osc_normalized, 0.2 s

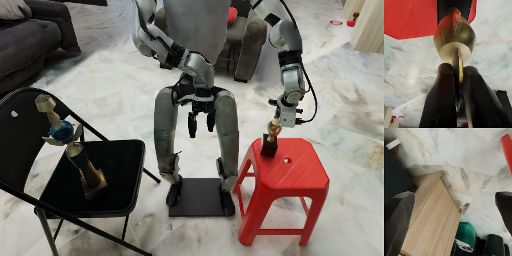R 265 18 283, 47 -2 -88, -64 68 -36, 75. L 123 311 220, -35 4 -94, -16 -99 2, 10. Camera 803 -11 798, -73 -1 -68, 0 100 -1

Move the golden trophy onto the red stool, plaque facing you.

[0.000, 0.000, 0.000, 0.000, 0.000, 0.000, -1.00, 0.003, -0.007, -0.027, 0.000, 0.000, 0.000, 1.00]
